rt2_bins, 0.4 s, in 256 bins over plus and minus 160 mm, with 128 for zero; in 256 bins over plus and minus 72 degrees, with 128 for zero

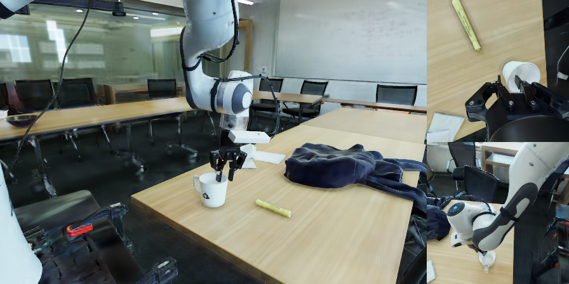R 605 212 81, -16 1 -99, -97 16 16, 44. Camera 72 -384 451, 60 74 -29, 78 -63 1

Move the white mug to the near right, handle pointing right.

0 128 128 129 128 128 128 131
